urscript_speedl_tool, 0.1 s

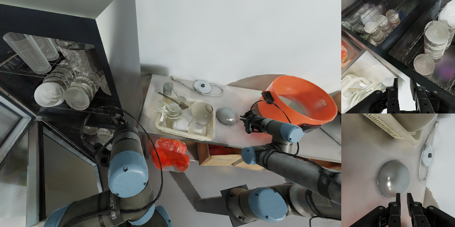R 529 678 460, -11 71 70, -11 -71 70, 16. L -137 480 275, -30 61 74, -59 -73 36, 26. Camera 838, 8 82 56, 99 -10 0

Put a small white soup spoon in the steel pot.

speedl(in_tool([0.000, 0.000, 0.000, 0.00, 0.00, 0.00]), a=5) # right
rq_move(209) # right
speedl(in_tool([-0.065, -0.076, 0.037, 0.06, -0.12, 1.04]), a=5) # left
rq_move(180) # left
